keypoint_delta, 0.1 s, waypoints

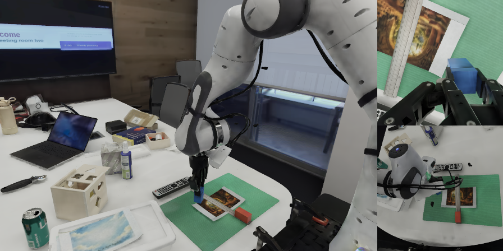R 55 549 779, 6 100 0, -44 2 -90, 30. Camera 662, 1 34 94, 100 -2 0

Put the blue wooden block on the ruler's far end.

R495501545488501467512499522
